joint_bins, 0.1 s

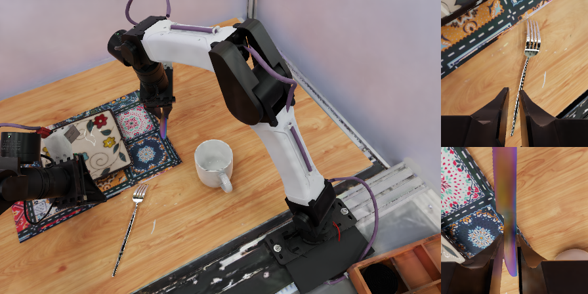R joints 25 121 104 -59 14 49, 407 -135 90, 29 -14 -95, -44 -90 0, 15. L joints -31 88 53 -23 20 -14, 258 74 88, 25 -55 -79, -44 -80 42, 13. Camera -147 -38 721, 51 -23 -83, -46 -89 -4

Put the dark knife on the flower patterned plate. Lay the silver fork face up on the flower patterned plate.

134 133 139 124 127 122 0 109 133 134 120 108 127 73
